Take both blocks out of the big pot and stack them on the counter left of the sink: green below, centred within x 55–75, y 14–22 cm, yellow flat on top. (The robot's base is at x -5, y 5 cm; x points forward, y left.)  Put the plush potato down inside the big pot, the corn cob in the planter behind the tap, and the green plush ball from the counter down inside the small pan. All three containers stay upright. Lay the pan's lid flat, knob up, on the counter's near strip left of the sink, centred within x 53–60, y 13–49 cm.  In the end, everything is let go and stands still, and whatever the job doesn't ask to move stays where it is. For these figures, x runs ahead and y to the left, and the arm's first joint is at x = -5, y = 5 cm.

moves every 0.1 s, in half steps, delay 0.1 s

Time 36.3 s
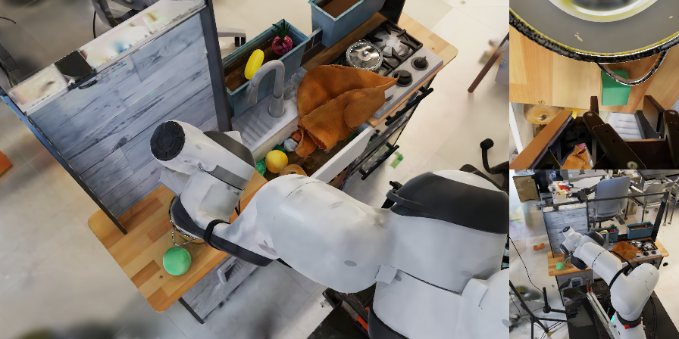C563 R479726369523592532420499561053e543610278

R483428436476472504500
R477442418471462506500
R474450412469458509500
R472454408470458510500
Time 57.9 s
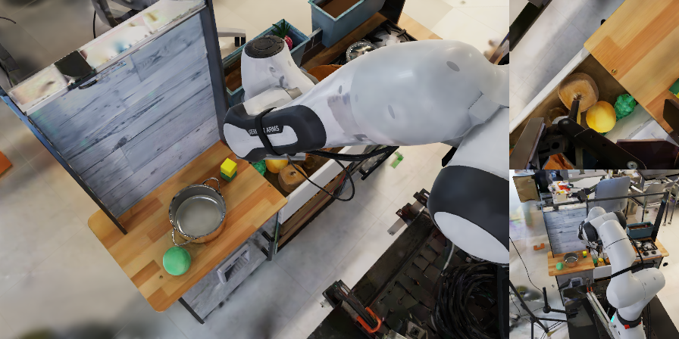C563 R505717366506599488400506501088e558580298

R562540545487448506500
R557544544486450503500
R538538537489462503500
R526538535489470503500
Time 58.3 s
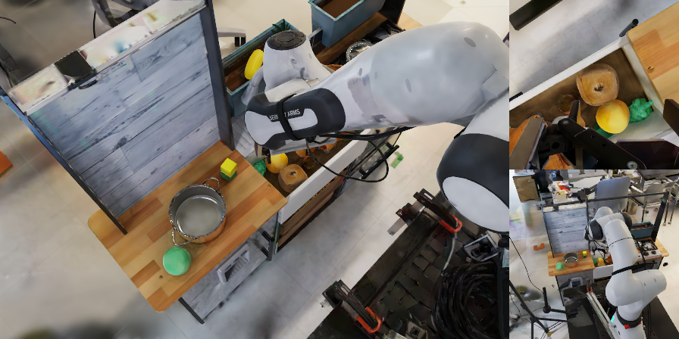C563 R516722370507599484403503476088e563582304

R517538529492474502500
R515538526492478502500
R510530522494484501500
R505530519496490500500
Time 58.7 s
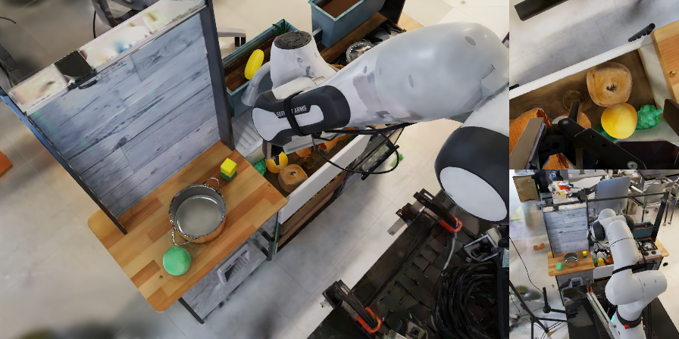C563 R519726373508598482407501464088e565586307

R501528517496494500500
R499528513
R500528512
R502528513
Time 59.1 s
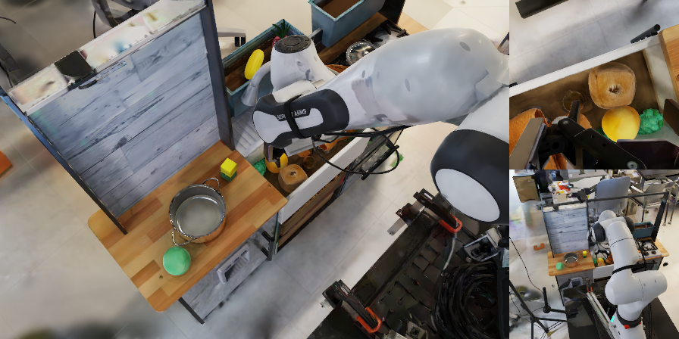C563 R520729373508598482408501461088e565589307

R502528513
R502524515
R501520517
R500516519
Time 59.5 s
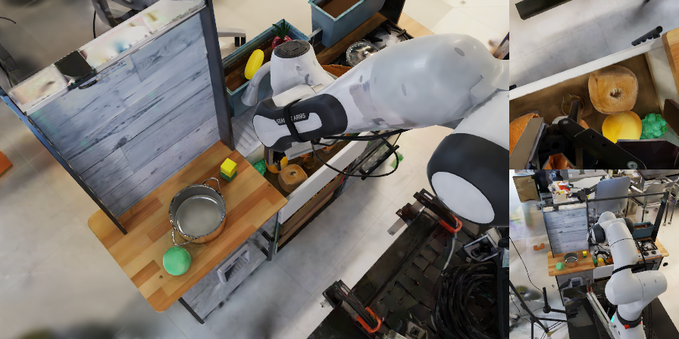C563 R520732372509598481408501461088e565591308

R497512520
R498510518
R498510518
R498510518
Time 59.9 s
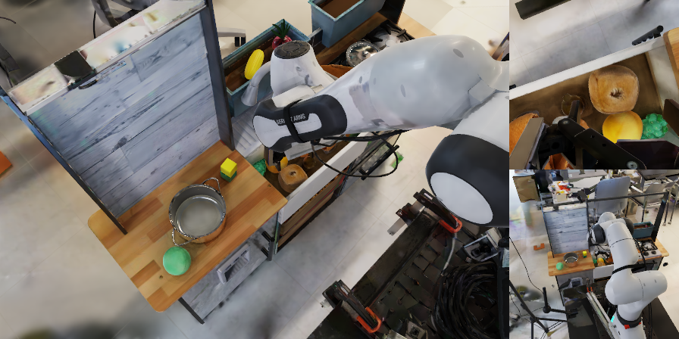C563 R520732372509598481408501461088e565592308

R500508516
R496504514
R495500509
R493496503
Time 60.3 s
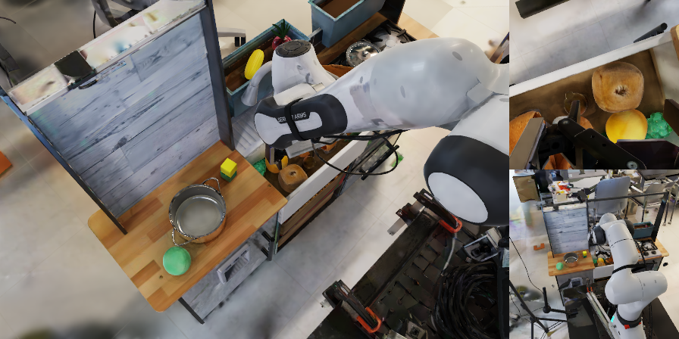C563 R521734374509598481408500461088e565594309

R494496499
R497496498
hold
hold
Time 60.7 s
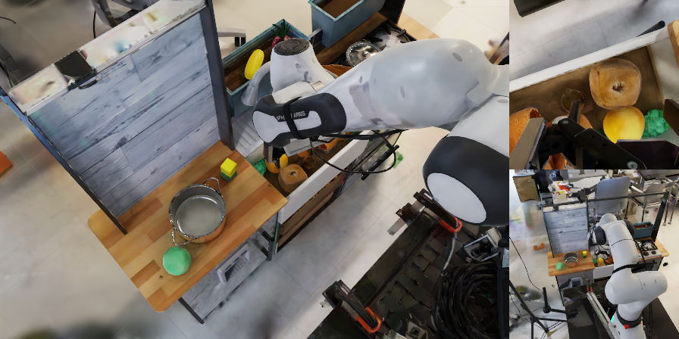C563 R520733374508598480408500460088e565595309

R504500498
R504500498
R504500498
R504500498
R504500498
R504500498
R504500498
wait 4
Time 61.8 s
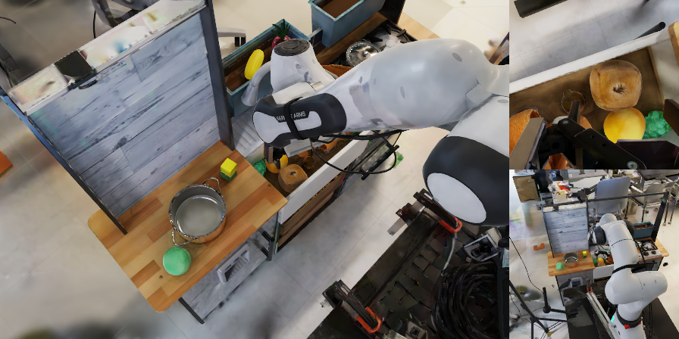C563 R520734374508598480408500460088e565595309

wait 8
R498502499
R498508499
R498514496
R497520498
R497524498
R494530499
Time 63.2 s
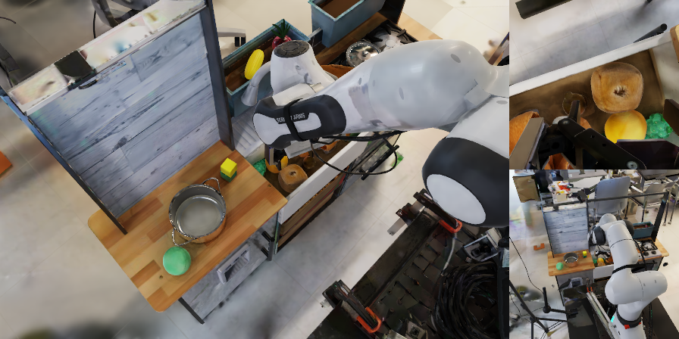C563 R521734373509598480408501460088e565595309

R493534500
R492536502
R491534504
R490534505
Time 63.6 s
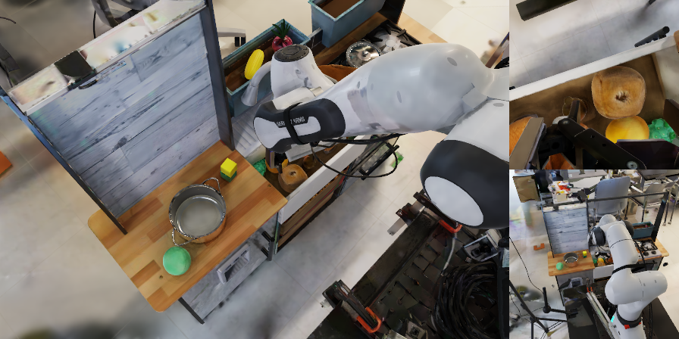C563 R521736372510597480408501460088e565596309

R487534506
R487536506
R486536508
R484538507
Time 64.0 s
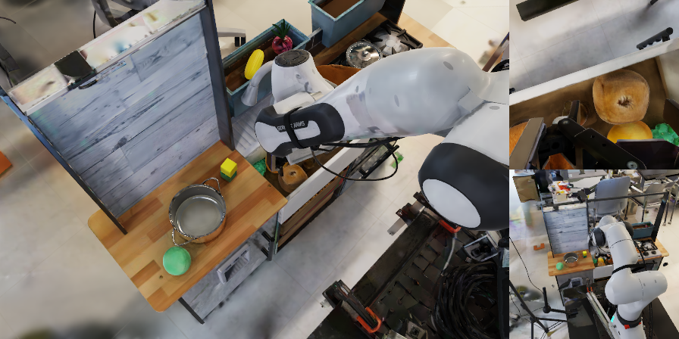C563 R522739371510597480408501460088e565597309

R483538508
R483540508
R483540508
R483540508
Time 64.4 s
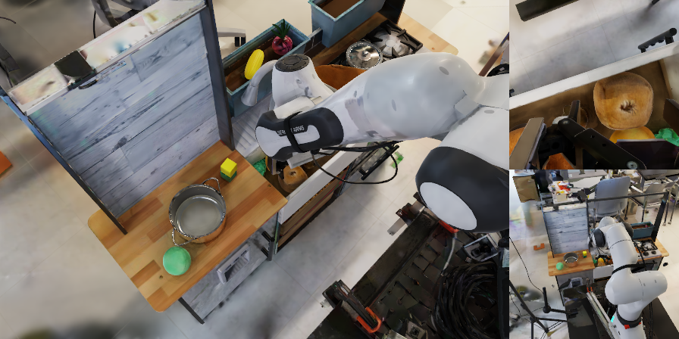C563 R523741371511597480408502460088e565599309

R480536509
R480536509
R480536509504502505500
R480532509504502505500
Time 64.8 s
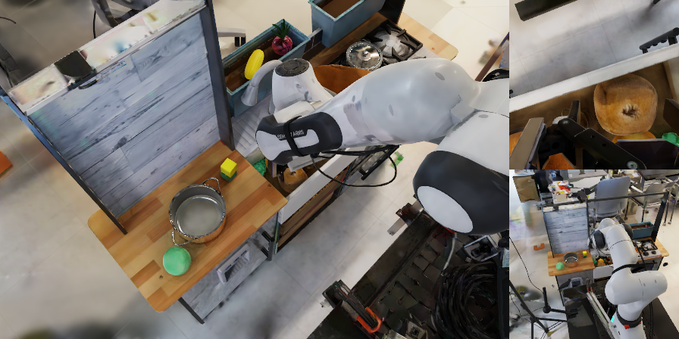C563 R523744370511597480409502460088e565601309

R481534507
R482534506
R482536506
R484538507
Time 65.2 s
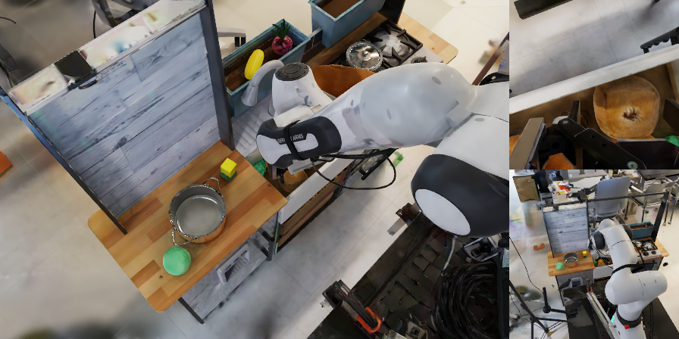C563 R523746370511597481409502459088e564602309

R483540508
R481540507
R481536507
R480530509
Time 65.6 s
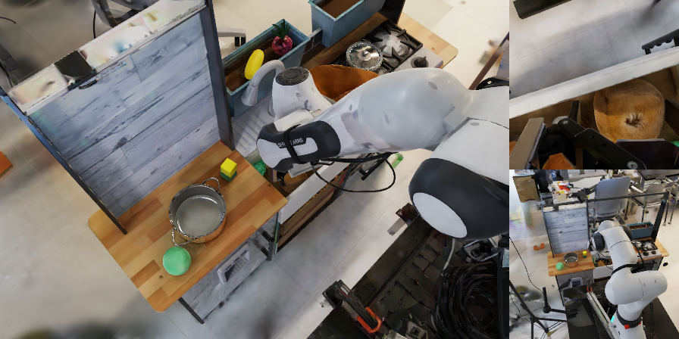C563 R523749369511597481409502459088e564604309

R482524510
R481520512501502506500
R482518510501504506500
R482518510
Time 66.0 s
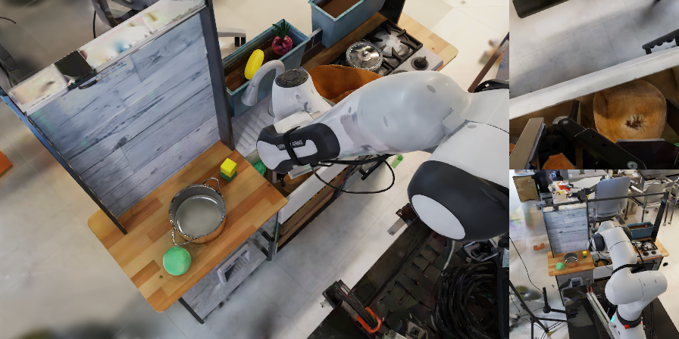C563 R523750369511598481409502459088e564606309

R485518509
R488512509
R492506509
R496500507
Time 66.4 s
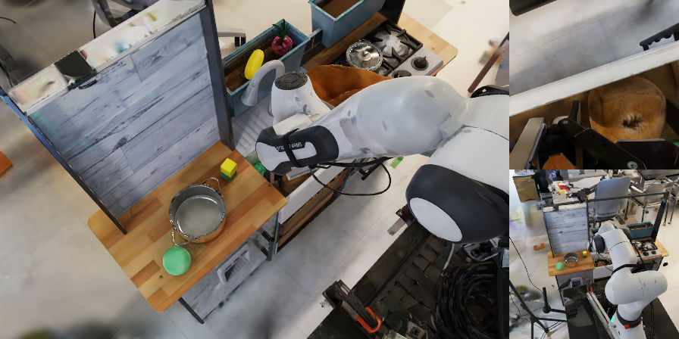C563 R522752370509598481408501460088e565608309

R498496503
R500496500
R499496497
R500496496
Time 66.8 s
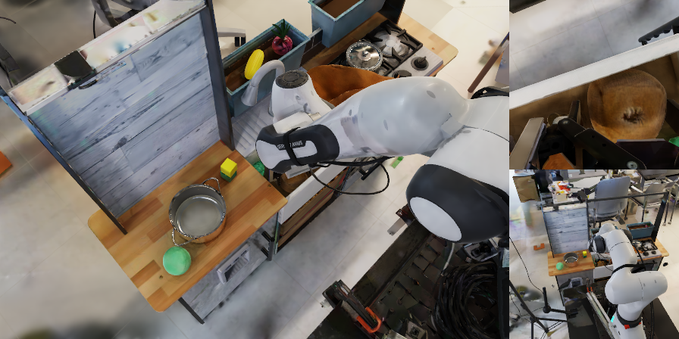C563 R521752371508598481408500461088e565610309

R503498495
R504498498
R504498498
R504498498
R504498498
R504498498
R504498498
R504498498
R504498498
R504498498
R504498498
R504498498499498497460
R504498498499498497460
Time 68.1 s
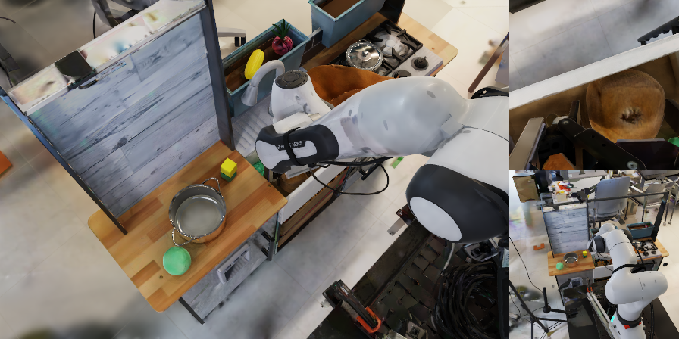C563 R521753371508598481408500461087e565610309

R504496498499498497460
R503496499498498499460
R503496499500498500460
R503496499500500500460
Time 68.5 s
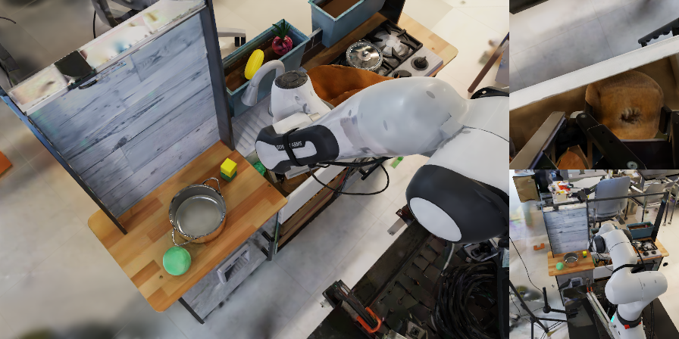C563 R521753371508598481408500460063e565610309

R503496499500500500460
R503496499500500500460
hold
hold
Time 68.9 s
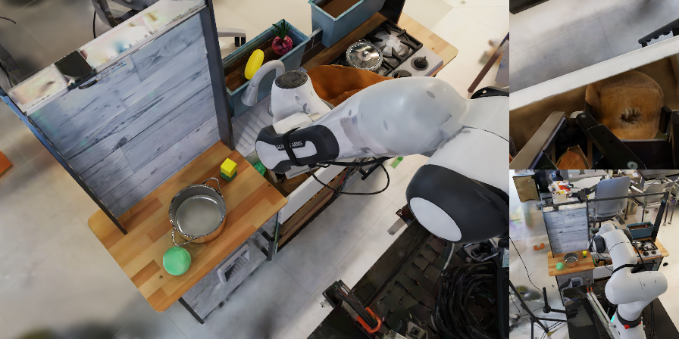C563 R521752371508598481408500460063e565609309

hold
hold
R498482499
R497466501
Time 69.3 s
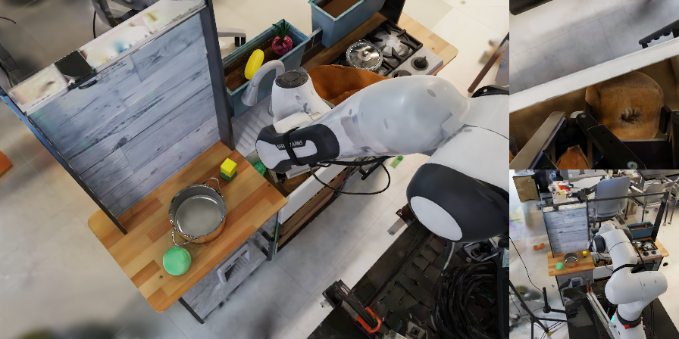C563 R521752370508598481408500461063e565609309

R497430501
R497398501
R495370492
R493350481
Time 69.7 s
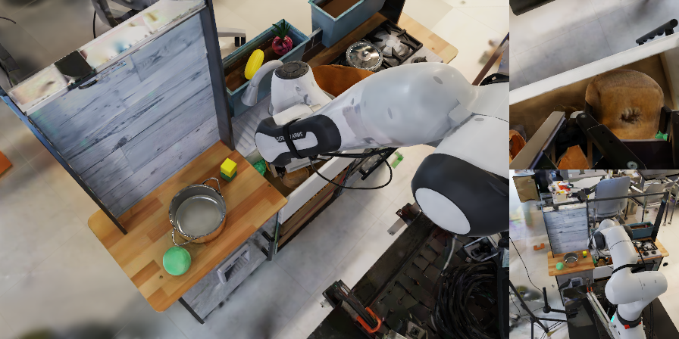C563 R520743372508598482408500461063e565601309

R477352453502498501490
R463362430504498500490
R446382408508500502490
R433398398511500502490
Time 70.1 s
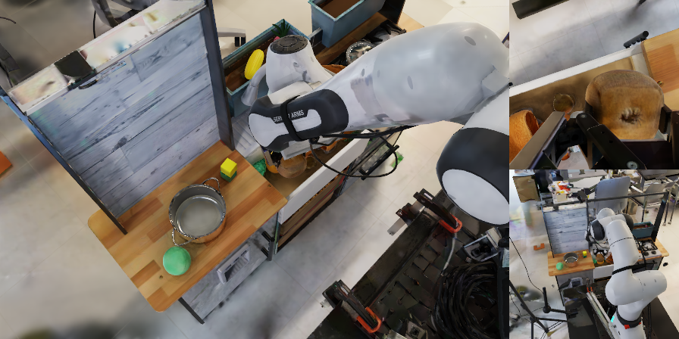C563 R515723367507598482409499460063e564582304

R431424411512502503490
R431442429514502504490
R433454449513502506490
R454472476513504506490
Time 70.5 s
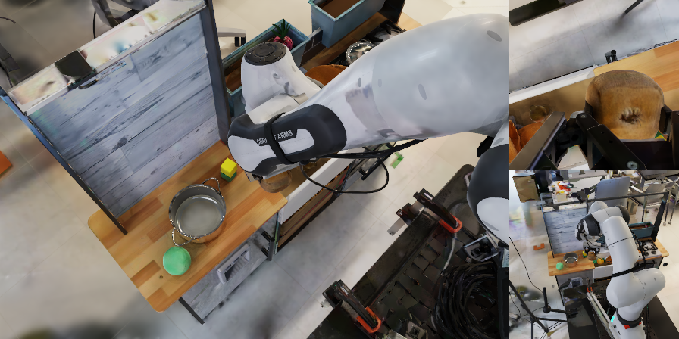C563 R504710352507599485409500459063e561569294

R446480485513504506490
R434482490513504506490
R415482485513502506490
R425486492510502506490
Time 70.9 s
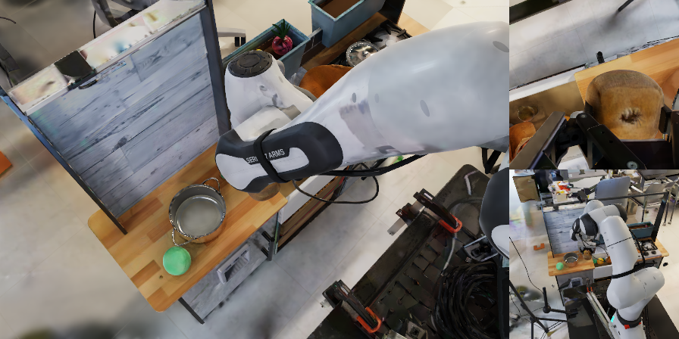C563 R499707346506599488409501459063e559566290

R414488494510502506490
R407492499512502507490
R396494502512502507490
R411500507510502506490
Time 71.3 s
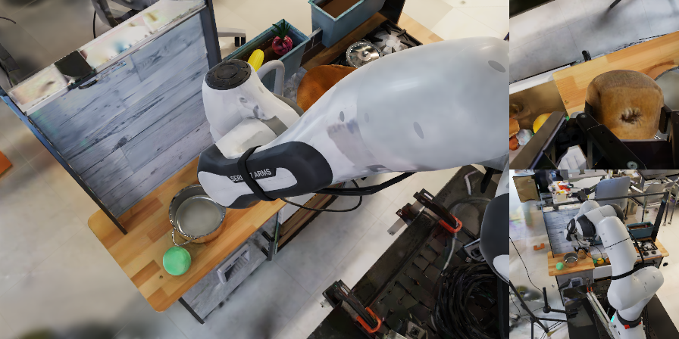C563 R488703341505599491409501459063e557565285

R405508505511502505490
R403512506510502504490
R396514505510502504490
R409516507510502504490
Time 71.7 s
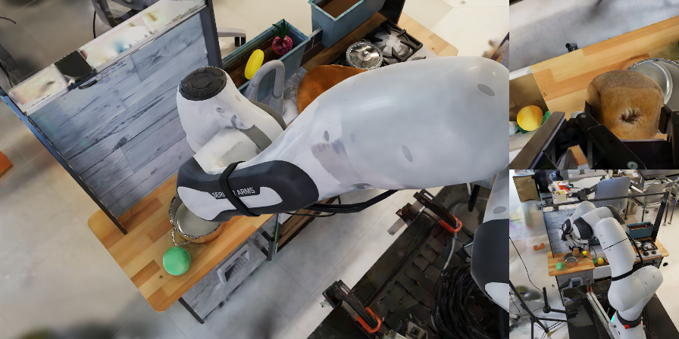C563 R479701338503600494409500459063e554567283

R417520510508502502490
R427524512508502502490
R433526513506502501490
R439524515506502501490
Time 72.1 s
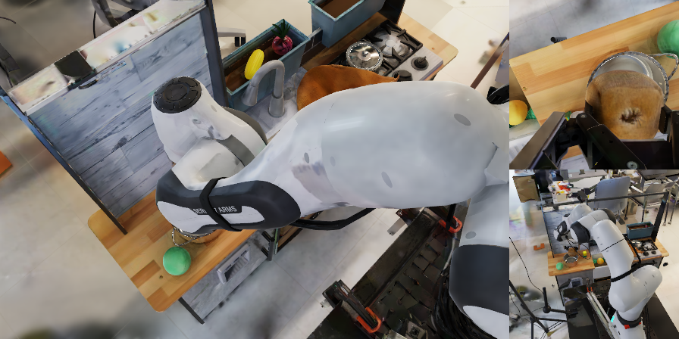C563 R469701336501600498409500459063e551572281

R451528515
R462532516
R469534516
R473536517
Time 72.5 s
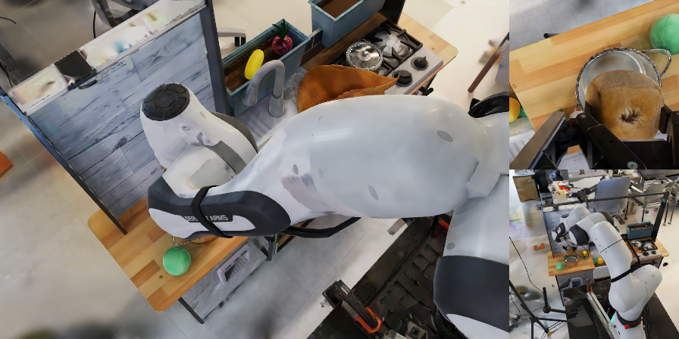C563 R465703336501600499409500459063e549575280

R472536516
R472534516
R472526516
R473520514
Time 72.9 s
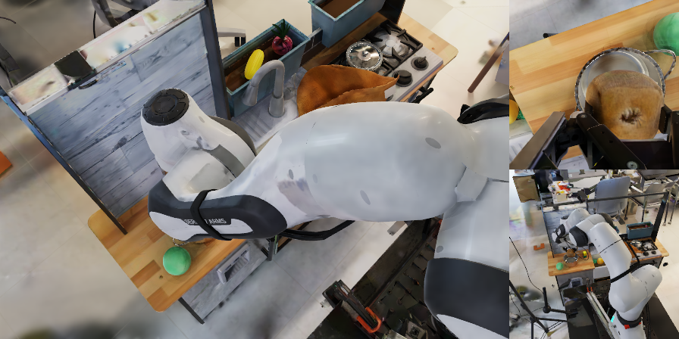C563 R465706336502600499409501459063e548578281

R473516514
R474514515
R474514515
R476512513
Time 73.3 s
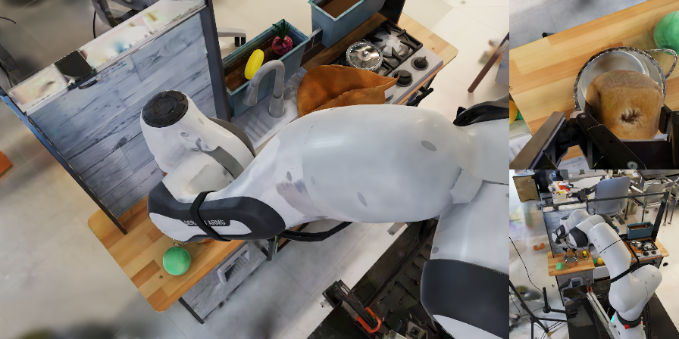C563 R465707336502600499409501459063e548579281

R476504513
R478496510
R483488508
R490486505
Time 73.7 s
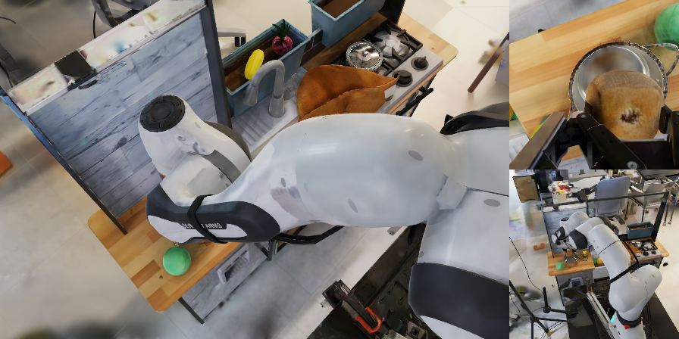C563 R463710337501600500408501460063e547583281

R498490503
R503496499
R507500497
R505500496
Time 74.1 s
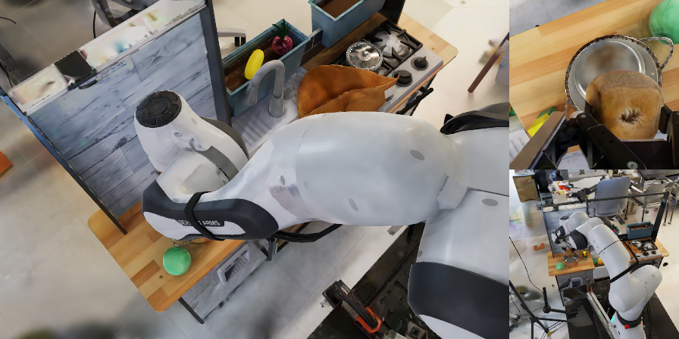C563 R461708338500600500408501460063e547583281

R505500496
R505500496
R505500496
R505500496
R503500495
R502498497
R500498496
R499496497
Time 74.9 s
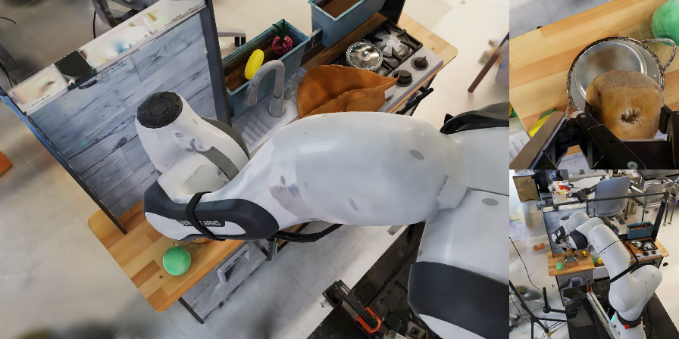C563 R462709338501600500408501460063e547583282

R499496497
R500496500
R500496500
R500496500
R500516500
R500538500
R497560501
R495572504
R490576508
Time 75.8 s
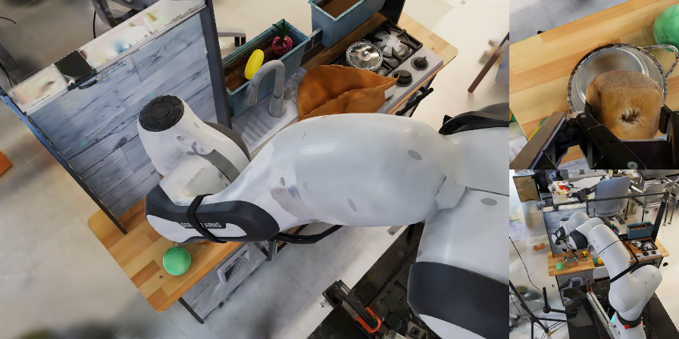C563 R463711337502600499408501460063e547583282

R484570511
R479556515
R476546516503500507490
R474540515503500507490
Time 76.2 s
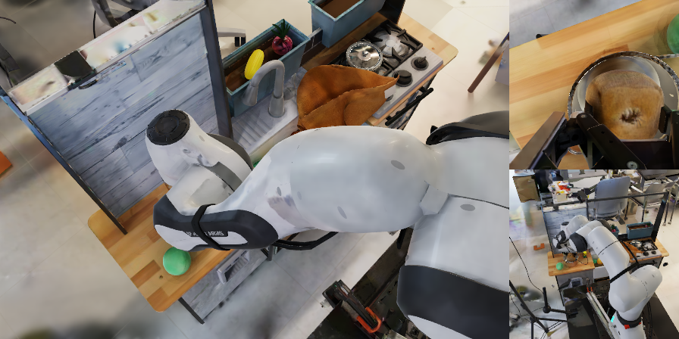C563 R465719336503600499408502460063e546588282

R476538516
R477536514
R477536514
R477538514
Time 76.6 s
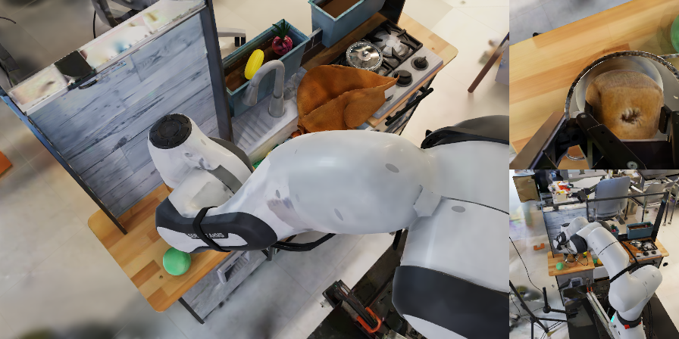C563 R464722336502600499408501460063e546591283

R478536512
R478532512
R478528512
R478522512
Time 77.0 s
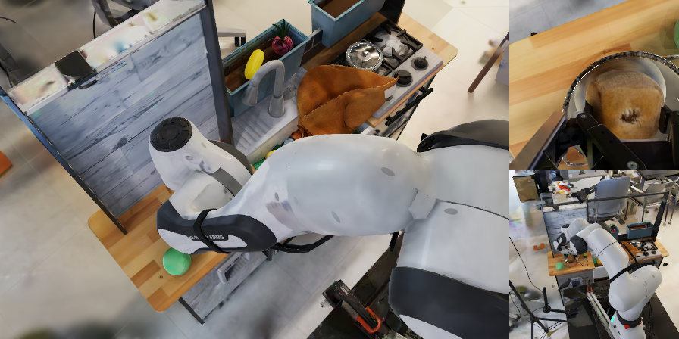C563 R464724336502600499408501460063e546593283

R478520512
R480520514
R481520512
R482518510
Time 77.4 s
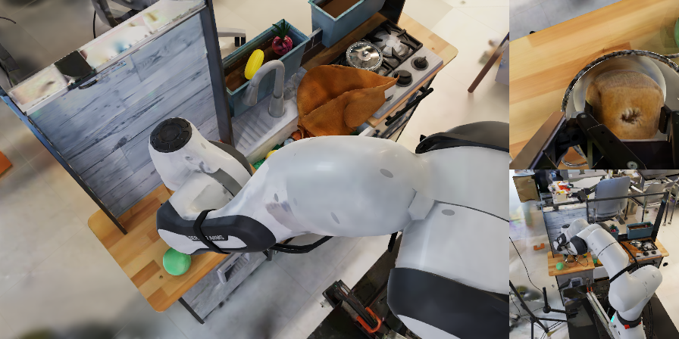C563 R464725336502600499409501460063e546594283

R483510508
R484502507
R488494504
R493492500
